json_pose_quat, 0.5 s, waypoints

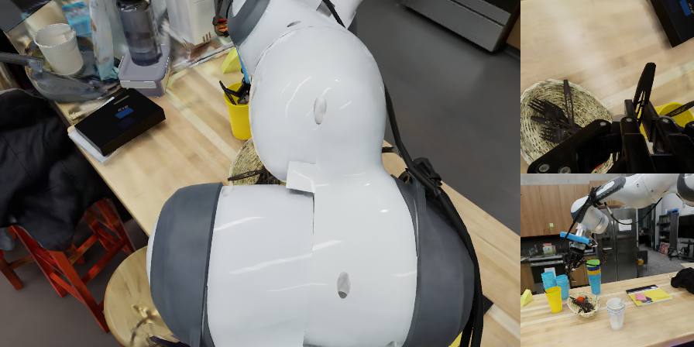R 487 -394 241, 45 27 -85, 84 -45 31, 13. Camera -12 23 813, 46 -42 -78, -69 -73 -1
{"arm": {"position": [0.487, -0.394, 0.241], "rotation": [0.012, 0.807, 0.523, 0.274], "gripper": 0.013}}

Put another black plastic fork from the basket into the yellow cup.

{"arm": {"position": [0.583, -0.436, 0.272], "rotation": [-0.045, 0.832, 0.351, 0.427], "gripper": 0.000}}
